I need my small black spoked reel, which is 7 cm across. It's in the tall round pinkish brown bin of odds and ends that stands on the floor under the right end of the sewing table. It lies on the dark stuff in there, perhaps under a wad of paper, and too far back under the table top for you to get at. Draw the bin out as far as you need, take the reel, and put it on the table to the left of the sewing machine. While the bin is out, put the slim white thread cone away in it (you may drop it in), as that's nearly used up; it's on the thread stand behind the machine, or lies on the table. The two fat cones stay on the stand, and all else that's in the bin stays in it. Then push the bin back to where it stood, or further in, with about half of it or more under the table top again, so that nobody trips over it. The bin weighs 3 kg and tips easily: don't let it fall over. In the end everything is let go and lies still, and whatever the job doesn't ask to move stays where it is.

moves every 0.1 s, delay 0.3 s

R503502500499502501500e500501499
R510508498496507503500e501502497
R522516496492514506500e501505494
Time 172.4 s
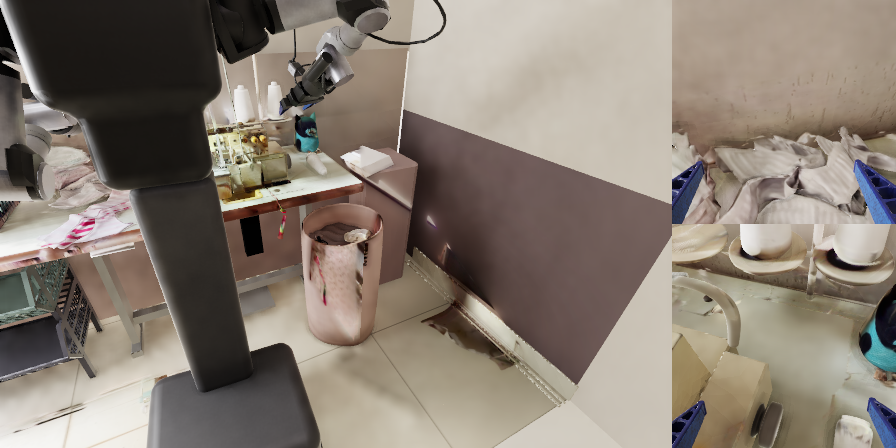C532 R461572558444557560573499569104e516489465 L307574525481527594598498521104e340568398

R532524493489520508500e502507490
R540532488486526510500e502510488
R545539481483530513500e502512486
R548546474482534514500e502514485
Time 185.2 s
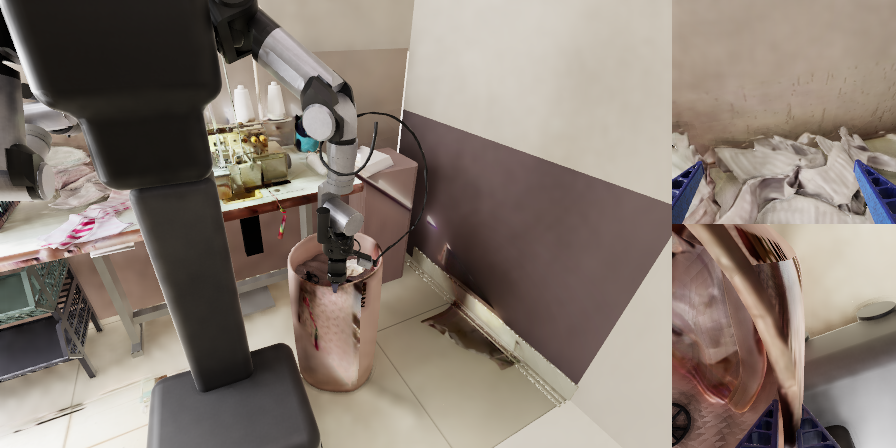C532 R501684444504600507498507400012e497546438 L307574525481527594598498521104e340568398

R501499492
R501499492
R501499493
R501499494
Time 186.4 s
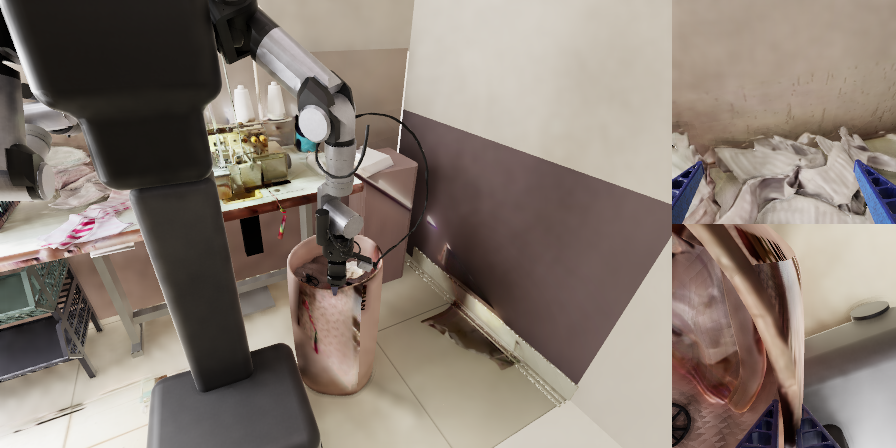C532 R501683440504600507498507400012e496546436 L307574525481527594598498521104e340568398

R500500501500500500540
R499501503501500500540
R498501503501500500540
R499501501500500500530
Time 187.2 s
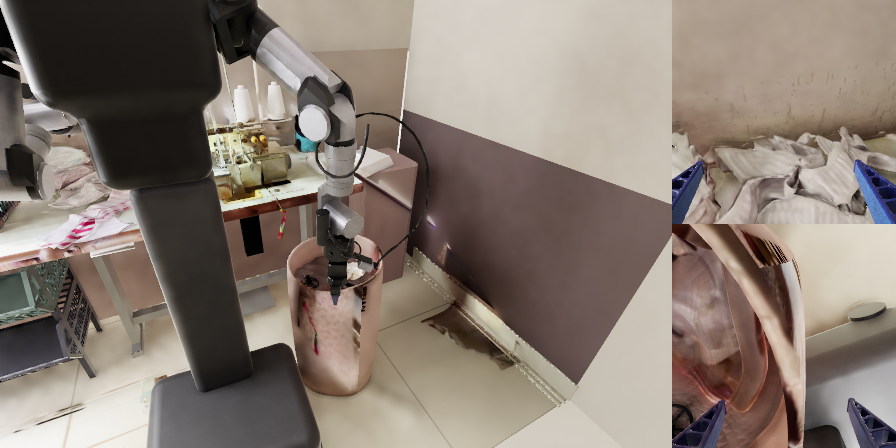C532 R501683440505600507498507400082e496545436 L307574525481527594598498521104e340568398

hold
R500491500
R500482500
R499475503
R495472507
R496470510
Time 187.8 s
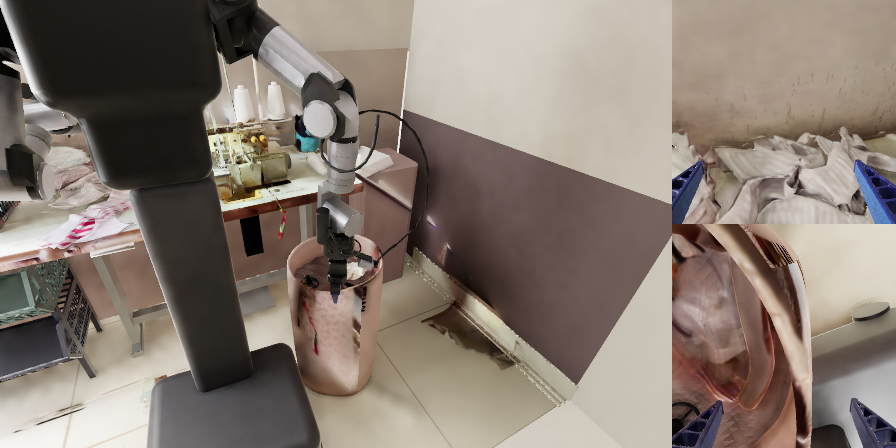C532 R502680441506600507498507400082e500542439 L307574525481527594598498521104e340568398

R495470509
R496482506
R497494501
R498500499
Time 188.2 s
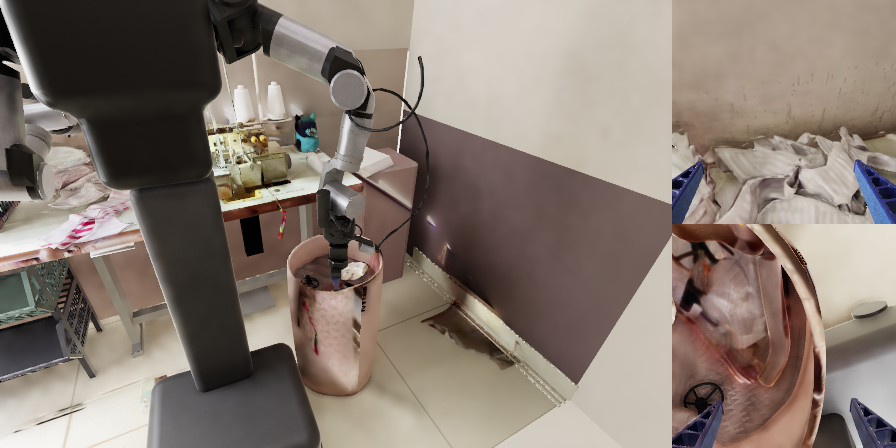C532 R502668445505600507498507400082e509533447 L307574525481527594598498521104e340568398

hold
hold
R500501500499501500500e500501502
R497504503498505501500e499504505
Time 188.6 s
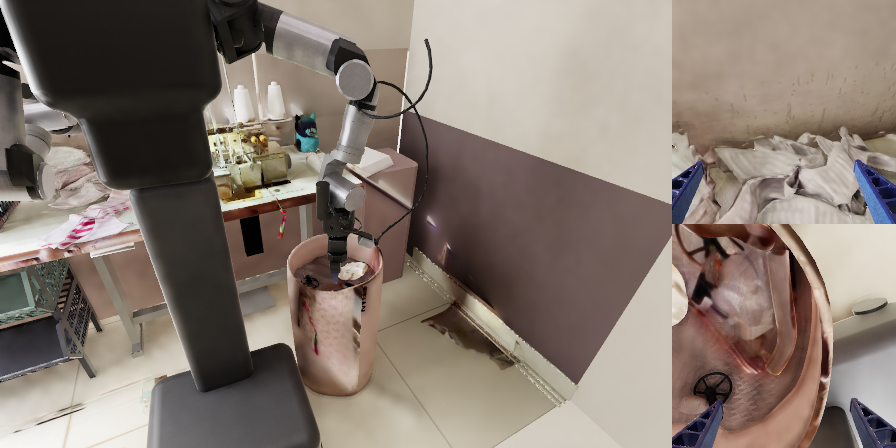C532 R501667446505600507498507400082e511530450 L307574525481527594598498521104e340568398

R494508508498511502500e497508509
R491512512497516502500e496511513
R487515516496520503500e494514517
R482516522497523504500e492516520
R481516527497524503500e491516523
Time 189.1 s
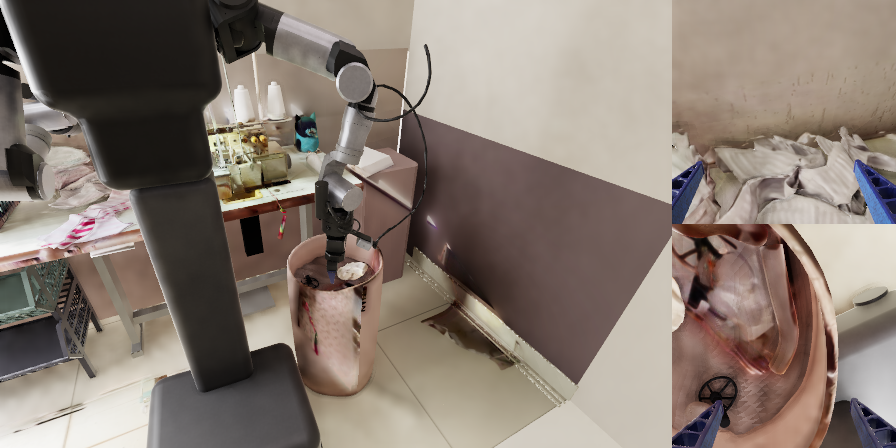C532 R499669448504600503483503401082e510532454 L307574525481527594598498521104e340568398

R479515530496525504500e490515524
R477514534497525505500e489514525
R478512537498525504500e488512525
R478509537498523504500e489510524
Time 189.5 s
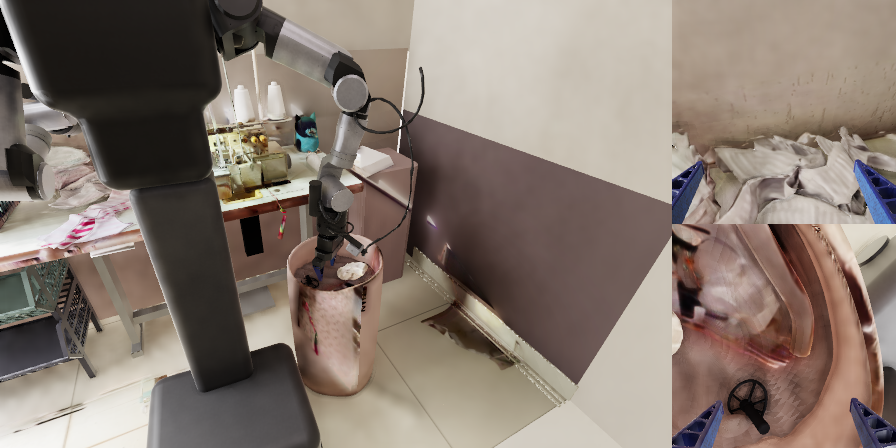C532 R492675456499600498454498411082e507537461 L307574525481527594598498521104e340568398

R479507536498520504500e489508521
R483505532499517503500e491506518
R486503525500512502500e493504513
R492502514500507502500e496502507
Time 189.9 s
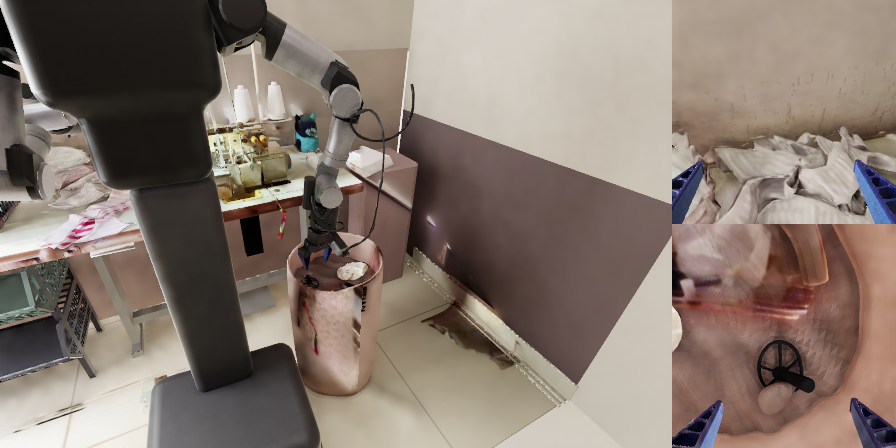C532 R484679471492600496426491434082e503542470 L307574525481527594598498521104e340568398

R496501505500503501500e498501503
hold
hold
hold
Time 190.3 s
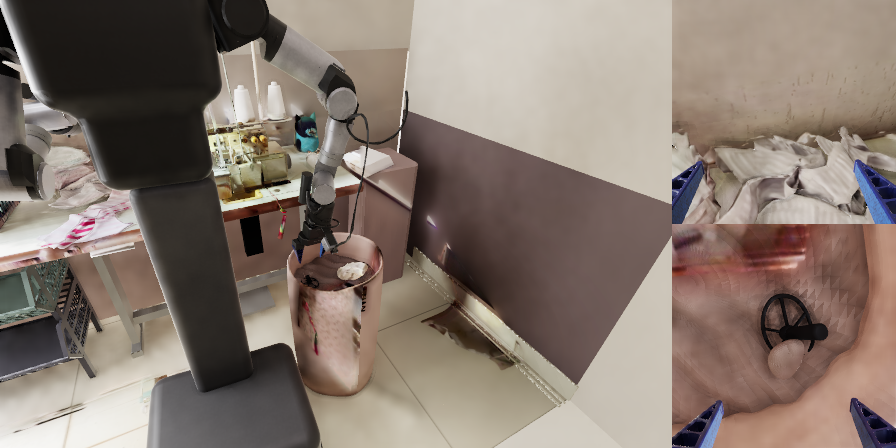C532 R479680479488599497417488445082e500544475 L307574525481527594598498521104e340568398

hold
R499502499e498502501
R500509498e493508498
R501517497500500501500e487516495
R502523497e481522493
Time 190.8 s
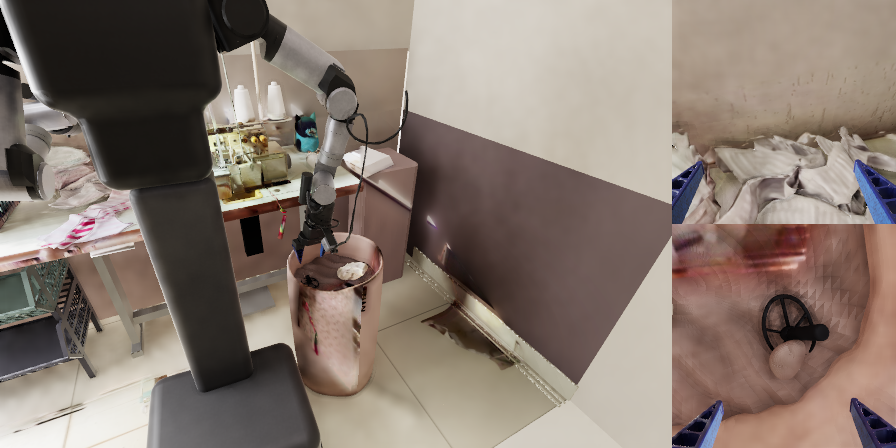C532 R479680479488599497417489446082e499544475 L307574525481527594598498521104e340568398

R503525497501500501500e477524491
R501523498502500502500e474525490
R502520500503500501500e474522490
R502516502503500500500e476519492
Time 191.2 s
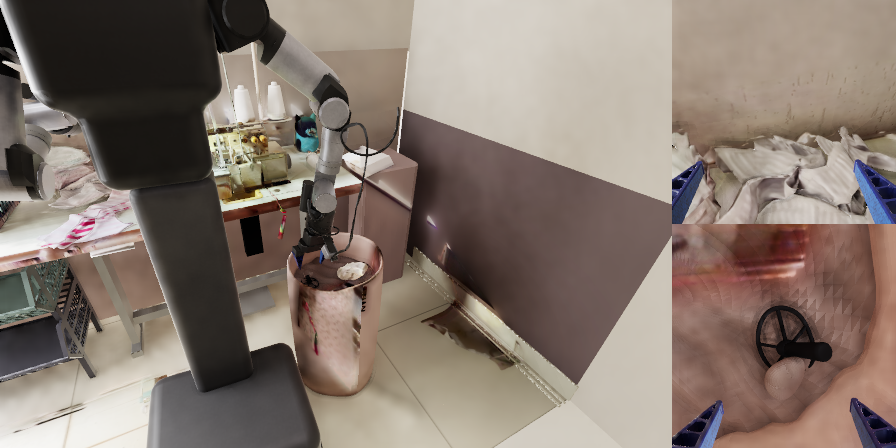C532 R478689477486599497417487445082e493552473 L307574525481527594598498521104e340568398

R500511502503499500500e480514493
R501506502e488508496
R502502501e495503499
hold
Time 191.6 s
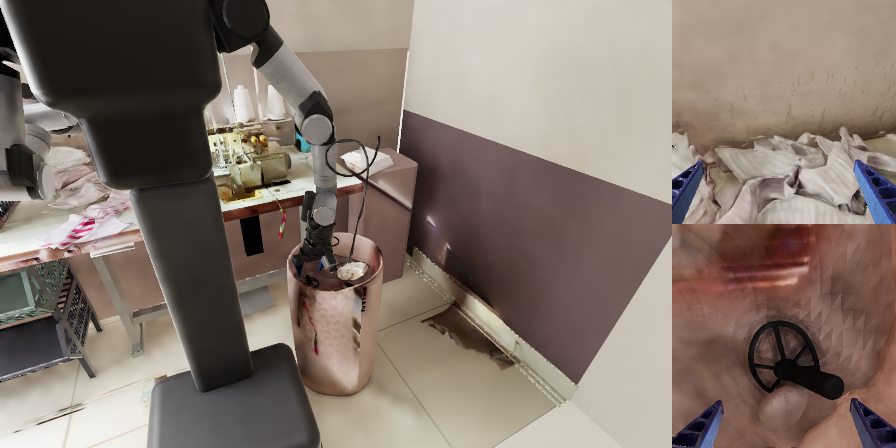C532 R477695477484599501418487444082e484559469 L307574525481527594598498521104e340568398

hold
hold
hold
R500500501500500500460
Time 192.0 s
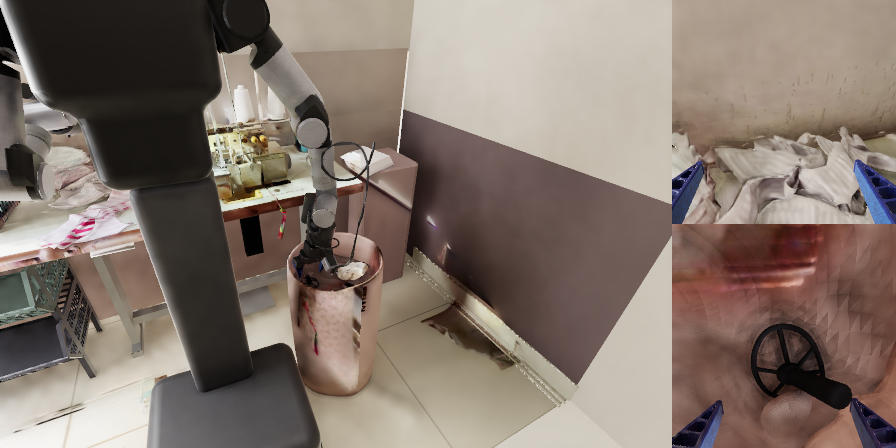C532 R478696478484599501418488444082e482561468 L307574525481527594598498521104e340568398

R500500500500500500460
R500500500500500500460
R500500500500501500460
R500500500500500500460
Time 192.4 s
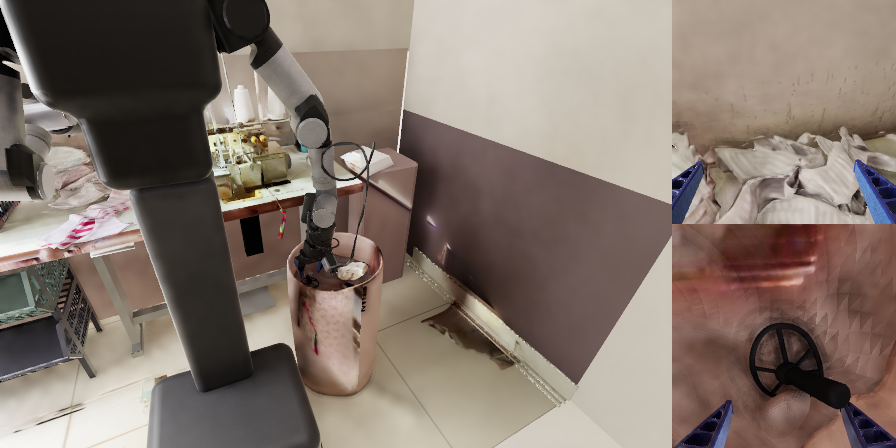C532 R478696478484599501418488444061e482561469 L307574525481527594598498521104e340568398

R501500500500500500460
hold
hold
hold
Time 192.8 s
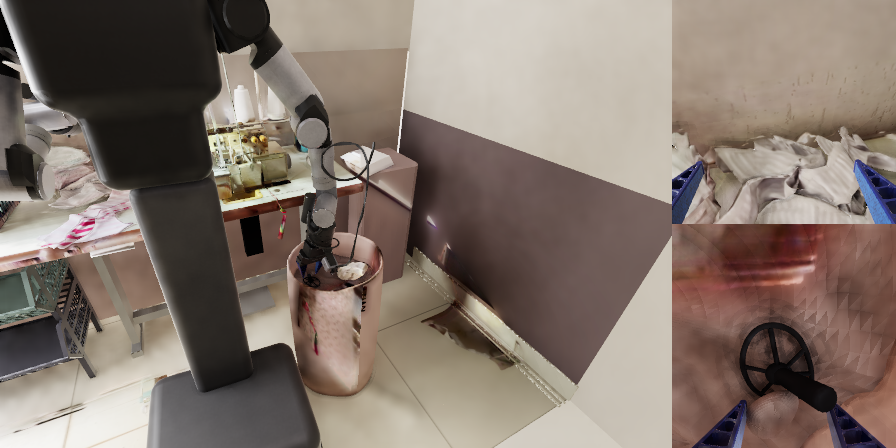C532 R478696478484599501418488444051e482560469 L307574525481527594598498521104e340568398

hold
R500480499
R500461499
R498447499500501501460e561448492
R490445498501501503460e547451488
R491449496500496502460
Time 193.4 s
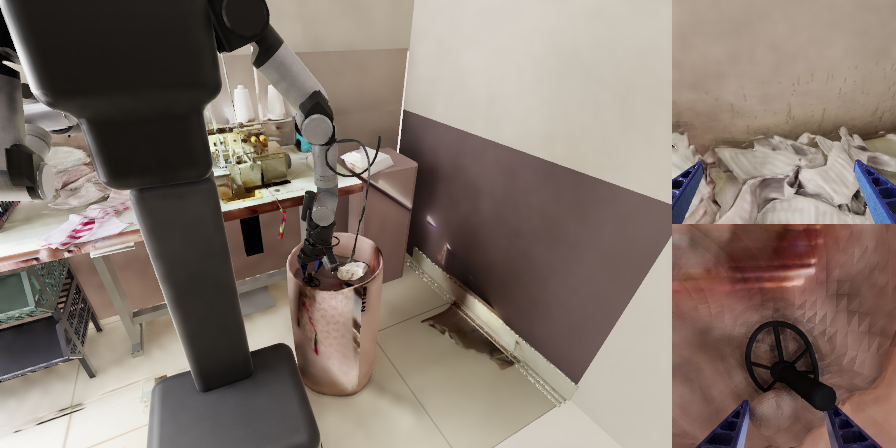C532 R480690477486599501418489444048e490553468 L307574525481527594598498521104e340568398

R495451495500491501490
R493451495500486501490
R493451492500483500490
R490452492500482500490
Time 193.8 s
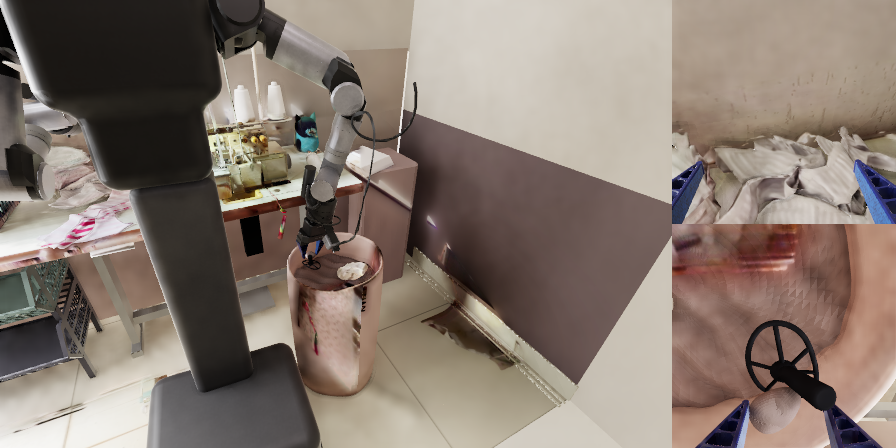C532 R479669476485599501422489439048e508534467 L307574525481527594598498521104e340568398

R488452491500482500490
R485453491499482501490
R483453490499482501490
R481454491500482500490e501465514
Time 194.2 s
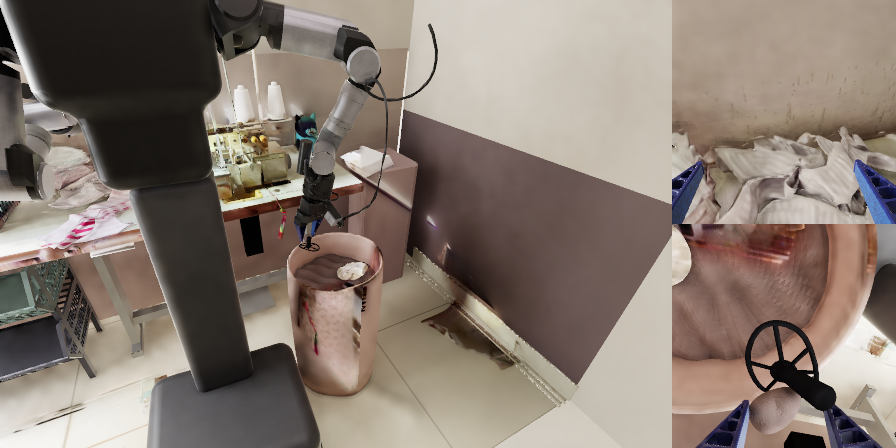C532 R476649473487599497439489421048e514517472 L307574525481527594598498521104e340568398

R478455491500482500490
R475456492499482500490
R475457494500482500490
R483474496500490501490
